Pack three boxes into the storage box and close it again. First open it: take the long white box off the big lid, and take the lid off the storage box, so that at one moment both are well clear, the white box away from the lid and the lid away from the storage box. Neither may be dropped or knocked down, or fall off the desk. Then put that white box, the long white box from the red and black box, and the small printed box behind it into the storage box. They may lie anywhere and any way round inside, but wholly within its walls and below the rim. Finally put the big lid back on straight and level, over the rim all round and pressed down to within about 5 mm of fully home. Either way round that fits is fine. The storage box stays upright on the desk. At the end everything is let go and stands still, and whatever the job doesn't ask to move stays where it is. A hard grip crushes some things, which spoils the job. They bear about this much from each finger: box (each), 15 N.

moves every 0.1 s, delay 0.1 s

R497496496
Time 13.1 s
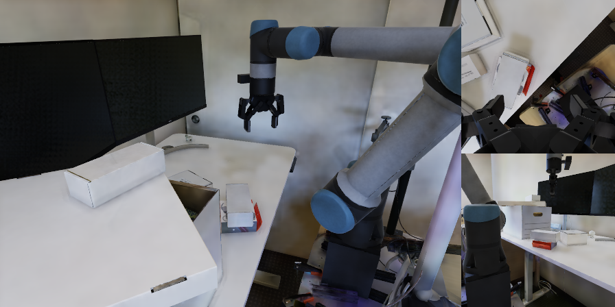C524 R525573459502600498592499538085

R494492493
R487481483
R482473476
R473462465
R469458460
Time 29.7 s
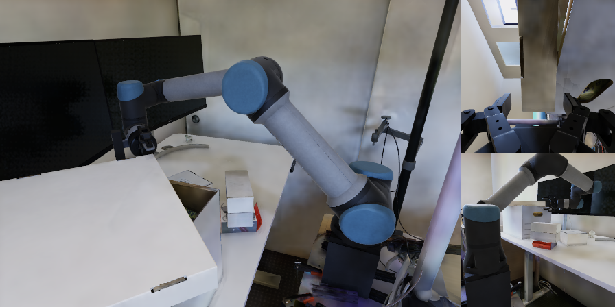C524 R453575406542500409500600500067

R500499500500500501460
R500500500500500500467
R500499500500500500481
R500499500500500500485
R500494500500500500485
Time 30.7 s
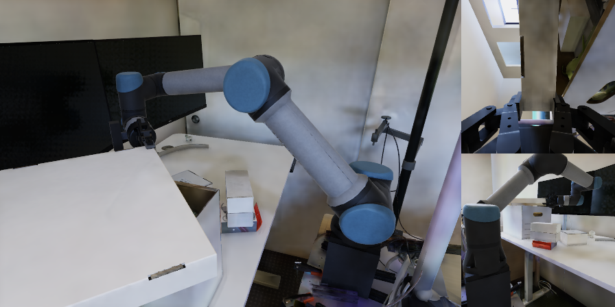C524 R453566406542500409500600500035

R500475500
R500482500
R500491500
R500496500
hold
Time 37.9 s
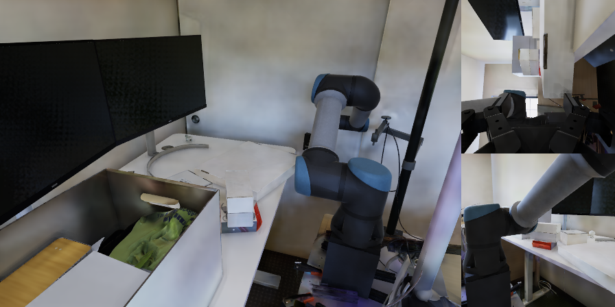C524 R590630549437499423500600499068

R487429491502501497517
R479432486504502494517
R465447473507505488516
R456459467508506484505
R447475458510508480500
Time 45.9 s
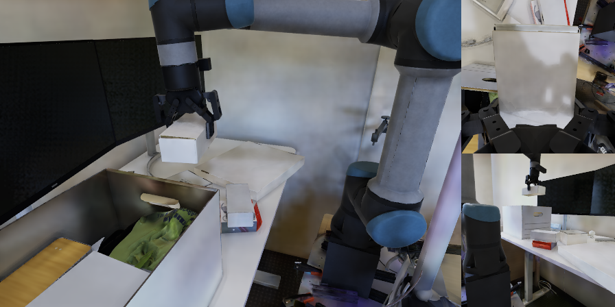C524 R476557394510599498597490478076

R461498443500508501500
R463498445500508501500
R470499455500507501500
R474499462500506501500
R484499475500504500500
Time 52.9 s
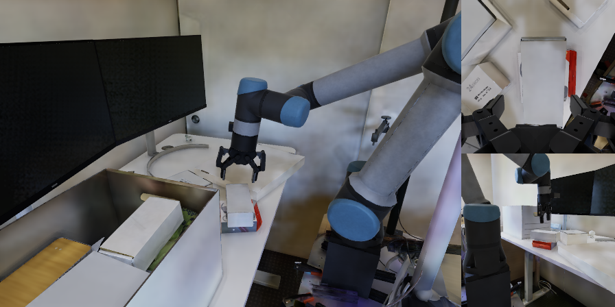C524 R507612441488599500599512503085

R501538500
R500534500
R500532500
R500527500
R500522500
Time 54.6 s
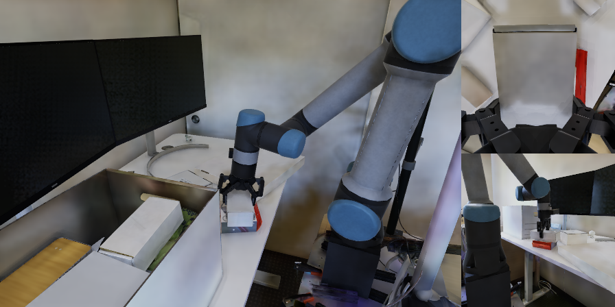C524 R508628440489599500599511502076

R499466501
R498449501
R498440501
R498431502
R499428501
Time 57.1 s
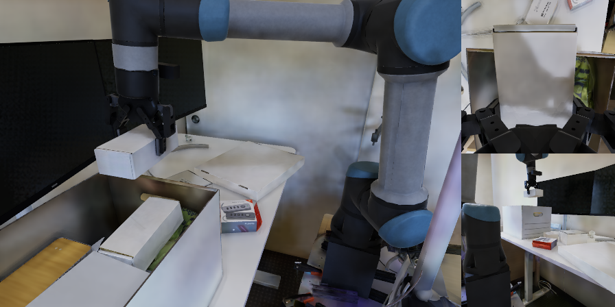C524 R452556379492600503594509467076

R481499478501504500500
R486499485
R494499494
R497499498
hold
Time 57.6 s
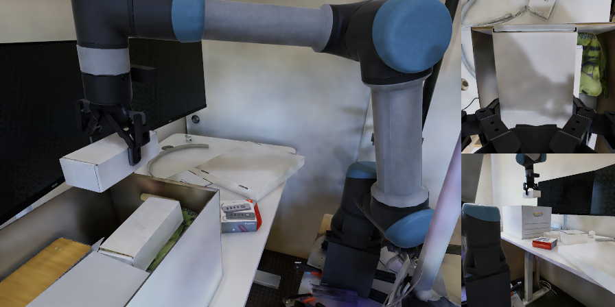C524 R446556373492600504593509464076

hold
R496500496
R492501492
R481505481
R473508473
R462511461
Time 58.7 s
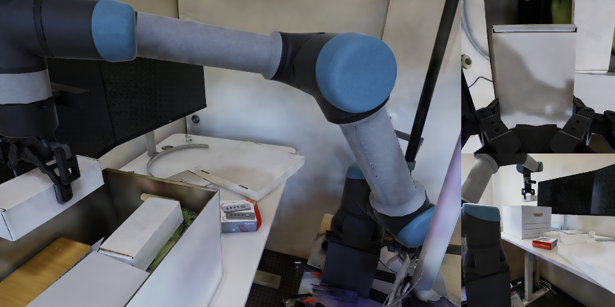C524 R420563346491600504593509464076

R478534477
R487541487
R497547496
R498545498
R500543500
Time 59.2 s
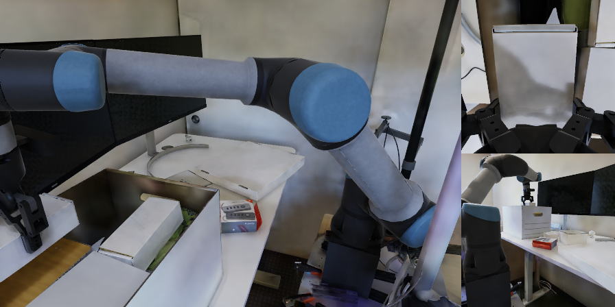C524 R414582340492600504593509464076

R500538500
R501528500
R500519500
R500512500
R500509500
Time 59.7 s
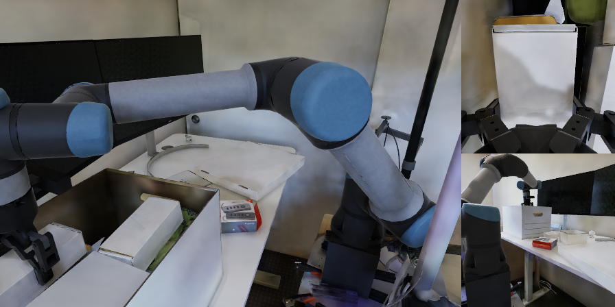C524 R414595340492600504593509464076

R500507500500500501509
R500503500500500500509
R500500500500500500509
hold
hold
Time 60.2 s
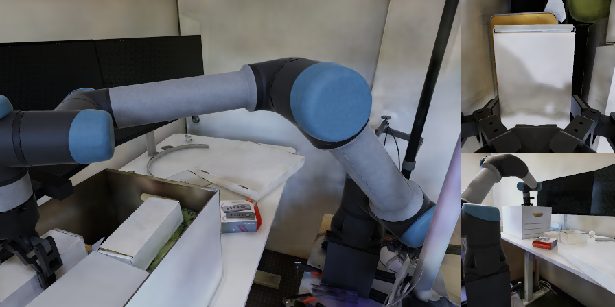C524 R414597340492600504593509464085

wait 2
R500493500
R500487500
R500470500
R500457500
R501442504
R503438507500501500500
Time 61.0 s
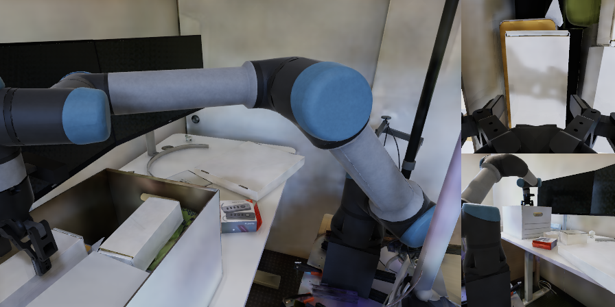C524 R415584340492600504593509464085

R511448521499503499500
R518461532498505499500
R528481549498508498500
R532489557498509497500
R535497564497510496500
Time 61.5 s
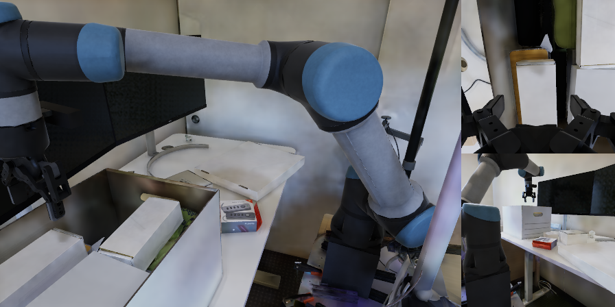C524 R423569355495600503590505456085

R535496564497509496500
R535497563497509497500
R536497563497509497500
R536498563497509497500
R536498563497509496500
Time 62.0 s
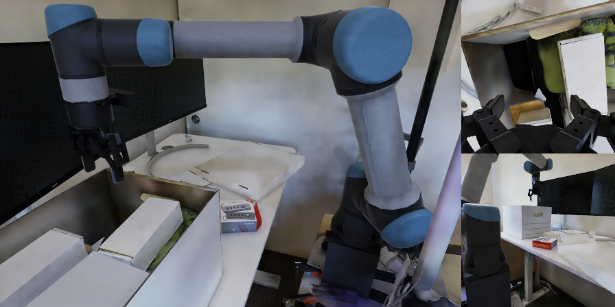C524 R439569384501600498583498444085

R536498563497509496500
R536499563497509496500
R536502562497509496500
R536507562497509496500
R533523555498507497500
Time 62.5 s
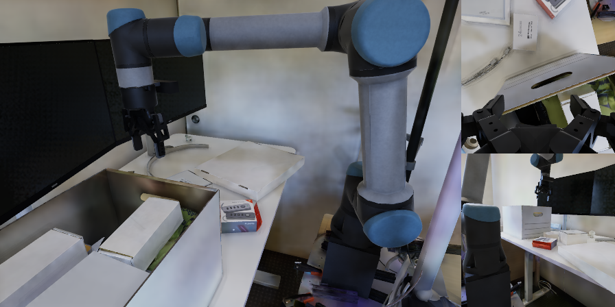C524 R455570411507600494573491433085

R530538548498505498500
R524554536
R520560529
R516565523
R516566523
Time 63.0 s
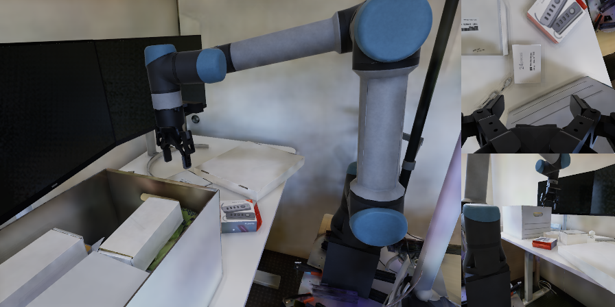C524 R466592428508599492570488430085

R514559520
R513552518
R508536512
R506526509
R503512504
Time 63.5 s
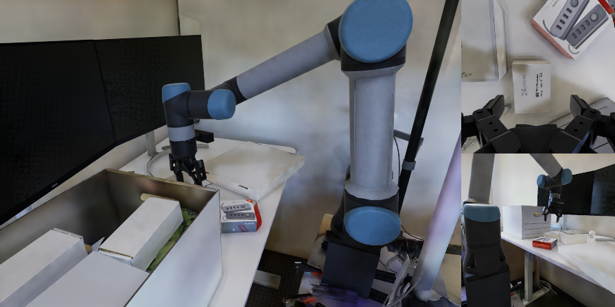C524 R471612434508599492570489429085

R502506503
R501502501
R501502501
R501502501
R501502501
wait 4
R498505498
R495509496
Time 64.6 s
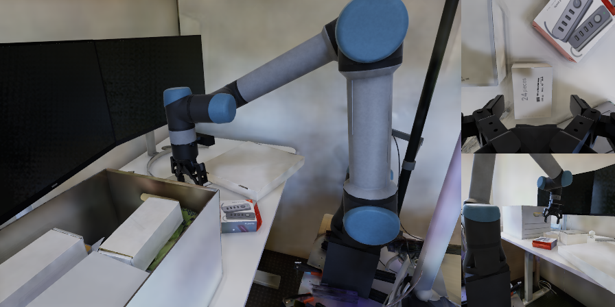C524 R471614435508599492570488430085

R491519492
R488526489
R490531490
R494531493
R499530497
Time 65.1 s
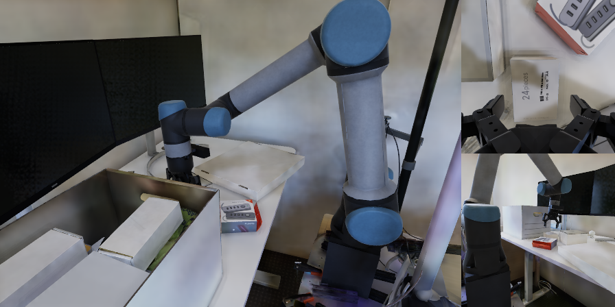C524 R467625432508599492570488430085

R500529497
R500529497
R500529497
R500524498
R500519498
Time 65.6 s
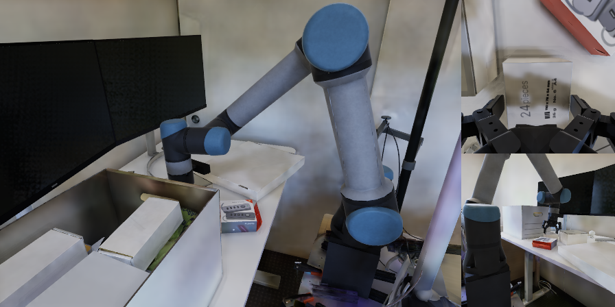C524 R468638432508599492570488430085

R500509498
R500504498
hold
hold
R499499498
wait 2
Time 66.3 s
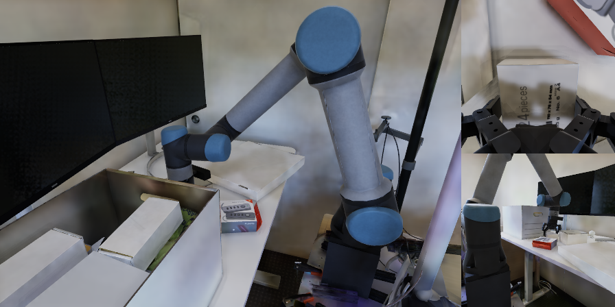C524 R468641431508599492570488430085

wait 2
R500499500500500500493
R500499500500500500493
R499499500500500500493
R499499500
R500494500
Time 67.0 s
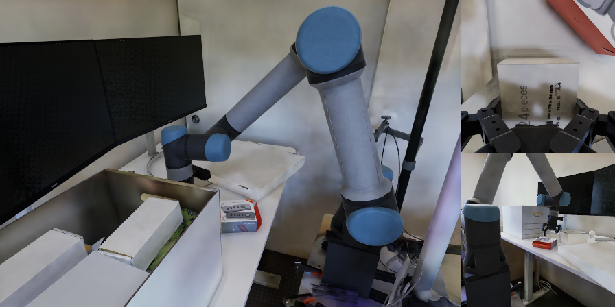C524 R467640431508599492570488430078

R500489500
R500474500
R499464501
R499446501
R499436501
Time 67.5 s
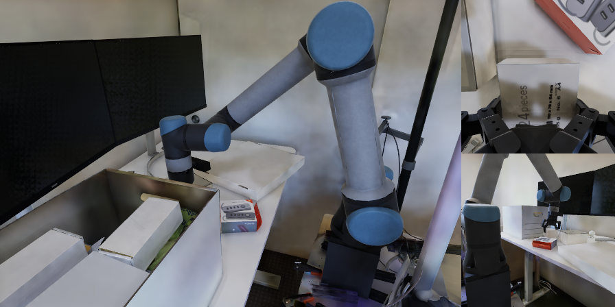C524 R468629431509599491570488430078

R499426501
R499424501
R499424501
R499424500
R499424500
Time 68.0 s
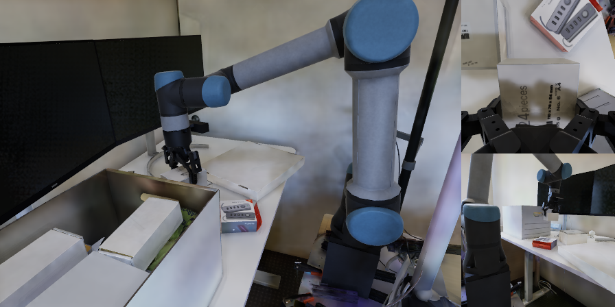C524 R468596431509599491570488430078

R499423500
R496426493501498501500
R493428486501497501500
R485441470501494501500
R481452461500492500500
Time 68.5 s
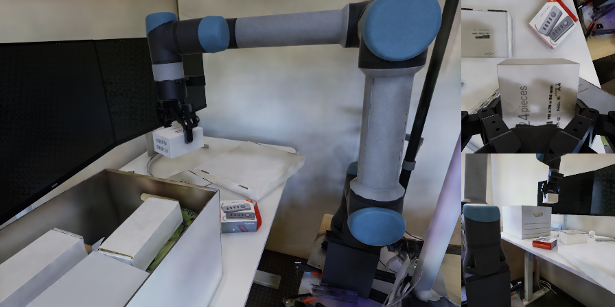C524 R465564426508599492572489432078

R474473445500489500500
R471484439500487500500
R469496432501486501500
R468499433501486500500
R470502435501486500500
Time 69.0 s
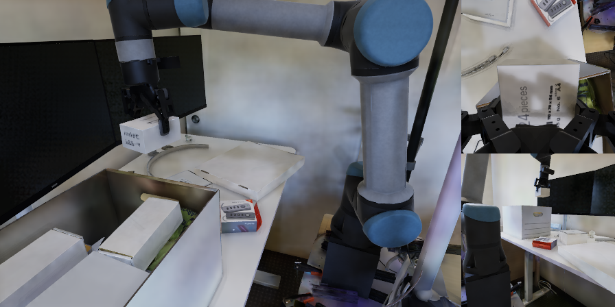C524 R453556399509599495584490447078

R470502437500487500500
R475502448500489500500
R478502456500491500500
R486502472500494500500
R490502481500495500500
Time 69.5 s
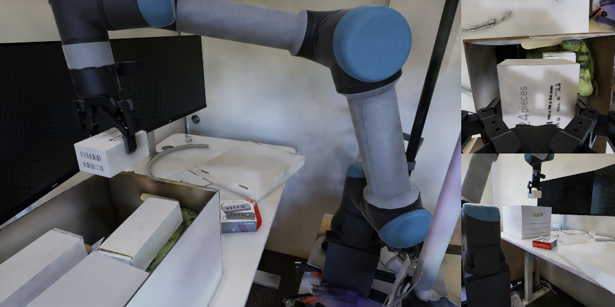C524 R442556376509600496592490461078

R496502493
R497502497
R499502500
R499502500
R499502500
R499502501
hold
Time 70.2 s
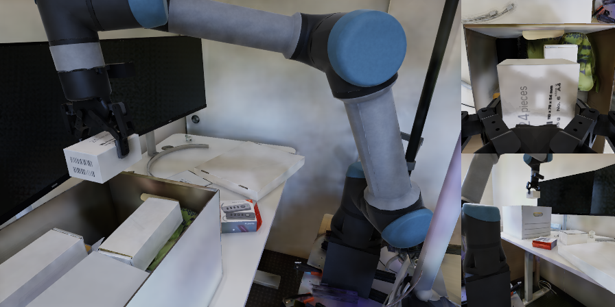C524 R441556375509600496592490463078

hold
hold
R496505499
R493510498
R485524496
R480534495
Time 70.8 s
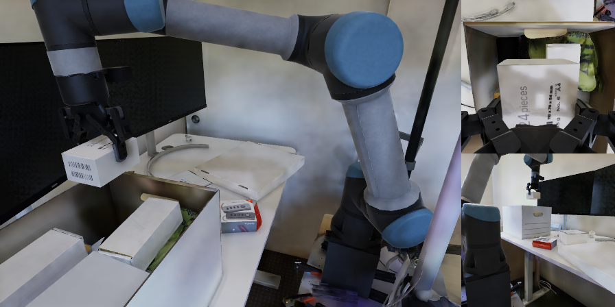C524 R439559374509599496593490464078

R482544495
R488547497
R496549499
R498550499
R500548500
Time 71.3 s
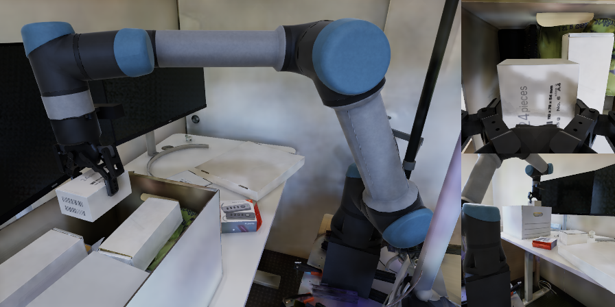C524 R434580373509600496593490464078

R500546500
R501535500
R501527500
R500517500
R500515500
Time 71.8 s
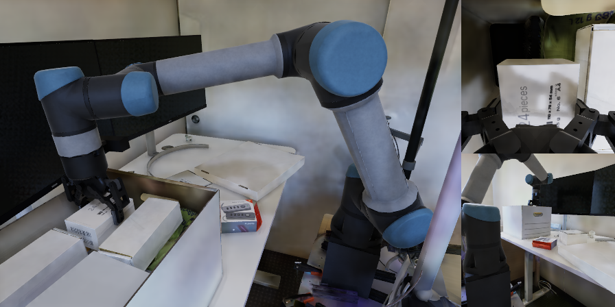C524 R434594373509600496593490464078

R500509500501501500507
R501506500501501500507
R501502500500501500507
R501502500
hold
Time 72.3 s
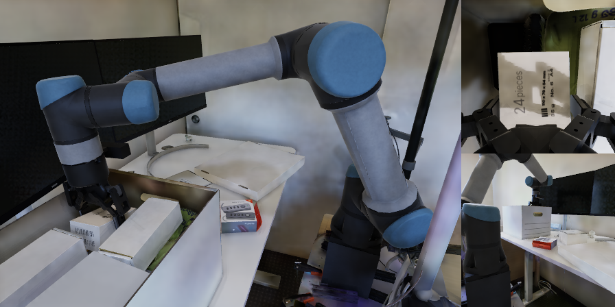C524 R434597373509600497592490463085

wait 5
R500494500
R500489500
R500475500
R499464500
R499447500
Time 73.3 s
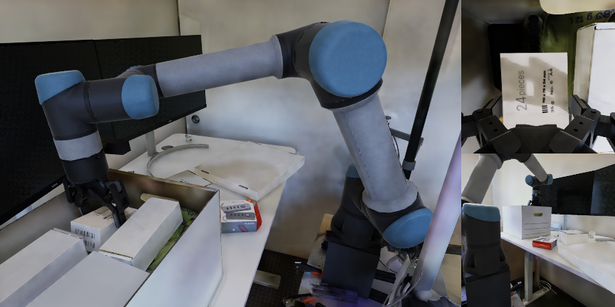C524 R434591373510599496592490463085

R499439500
R504435503499500503500
R509438506498500505500
R516452512497500508500
R519464515496500510500
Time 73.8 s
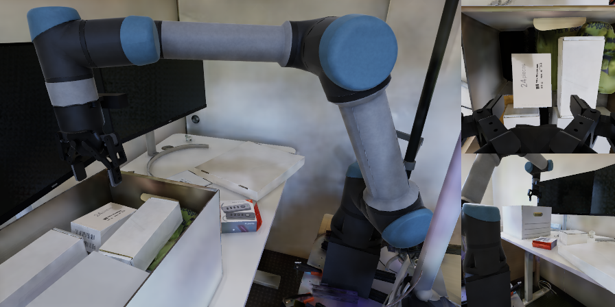C524 R436566375505600495593493463085

R517480513496500508500
R512486509497499506500
R505494504498499503500
R502496502
R500498500
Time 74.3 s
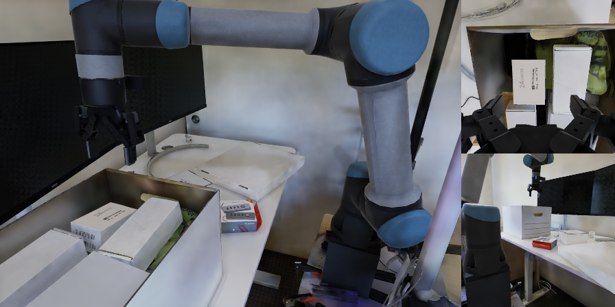C524 R441561378496599490593500463085

hold
hold
hold
R503499506500499501483
R506500511500499502483
R514503525499498504483
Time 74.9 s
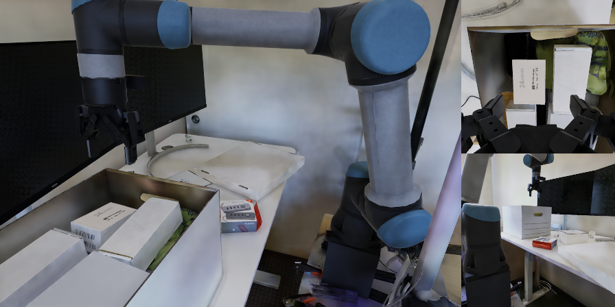C524 R442560380495599490593501464071

R520505535499497506500
R529507550498495509500
R534507557498494511500
R537507563497493512500
R537507563498493512500
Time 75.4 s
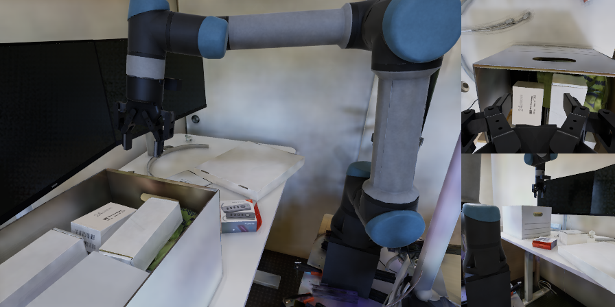C524 R455563401483598487595513471068

R537508563498493512500
R537509563498493512500
R537508563497493512500
R537508563497493512500
R537508563497493513500
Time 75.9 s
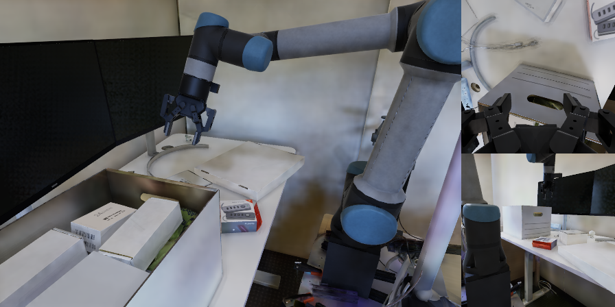C524 R472567429467592480594529480068

R537509563498493513500
R537509562498493512500
R539510562498493512500
R540511561497493512500
R541511560497493512500
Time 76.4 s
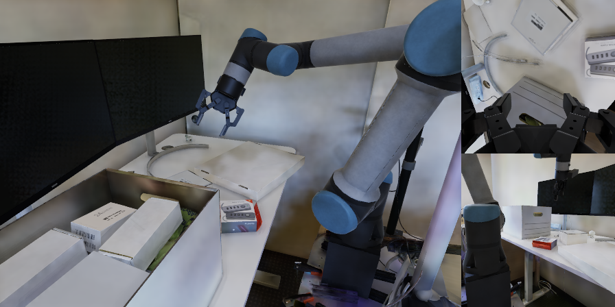C524 R489571458452583472588547489068

R542512559497493512500
R544513558497493513500
R545515557497493513500
R546515555497492513500
R547515554497492513500
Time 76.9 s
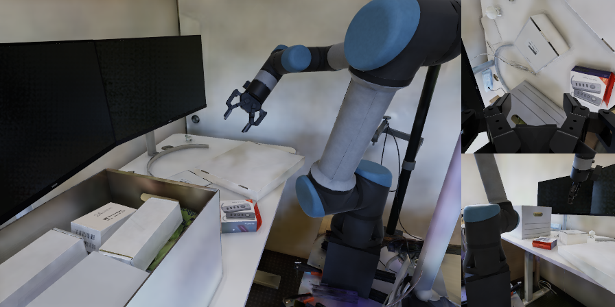C524 R508576483440571463578563496068

R548515554497492514500
R550516553497492514500
R551516552497492514500
R553518550496492514500
R553518548496492515500
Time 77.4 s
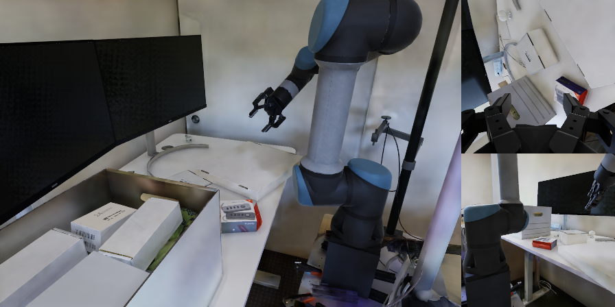C524 R531583506432555452562578501068

R555520546496492515500
R555520545497491515500
R556521545497491515500
R556520545497491515500
R557521544496492515500
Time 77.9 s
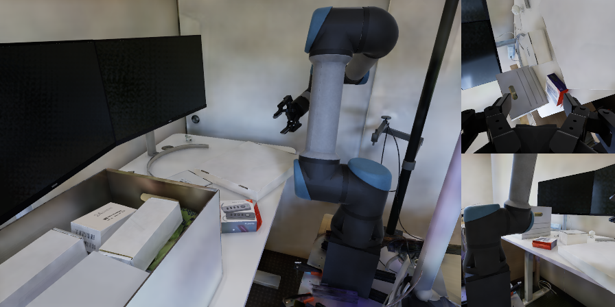C524 R555592527428536441542591504068

R557522544496491515500
R555529541496491516500
R553535539496491516500
R547546532496491517500
R543552529496490517500
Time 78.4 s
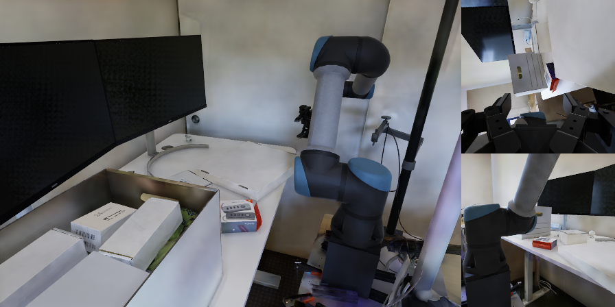C524 R579604545431515430518598503068

R532553520497491515500
R526549515497493512500
R515535507498496508500
R511525505498497505500
R504511501499498502500
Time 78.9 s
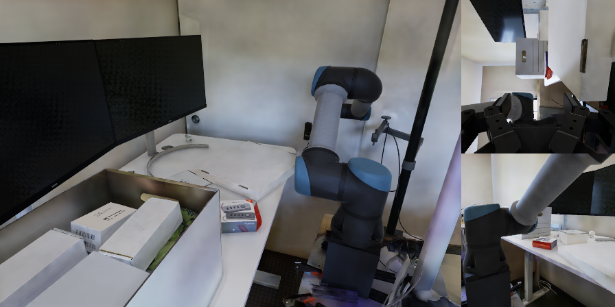C524 R590623551436501423501600501068

R502506500
hold
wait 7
R500506500
R500513501
R500526501
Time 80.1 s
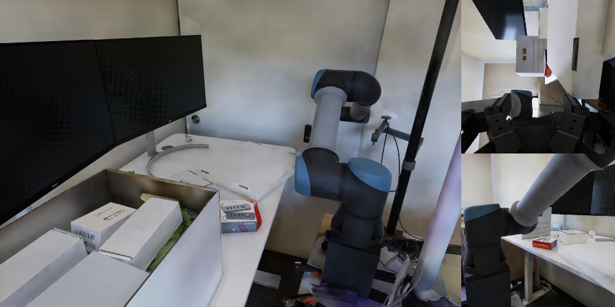C524 R590626551437500422500600500068

R500535502
R499538500
R497535498500501501500
R492522492
R489512487
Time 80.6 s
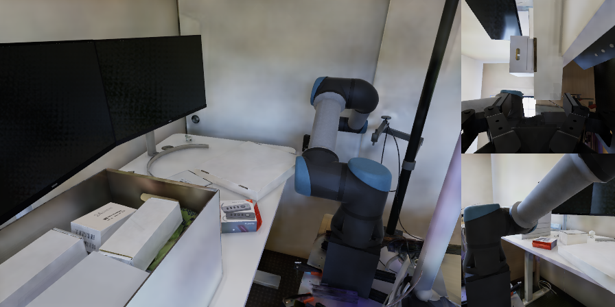C524 R589640550437500423499600500068

R488503485
R489500487
R493498493
R497498498
R500498501
